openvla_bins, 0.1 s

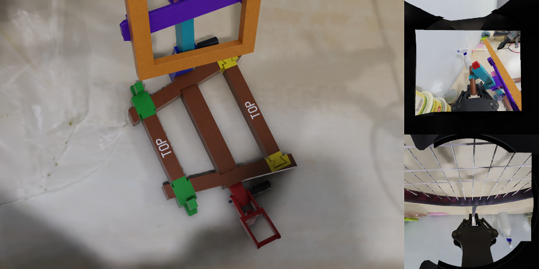R 464 -161 952, -26 -45 85, -96 15 -22, 9. L -77 -279 649, 72 -32 62, 40 92 1, 17. Camera 848, 18 -23 -96

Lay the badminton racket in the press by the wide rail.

119 130 123 124 131 141 0 128 128 128 128 128 128 7
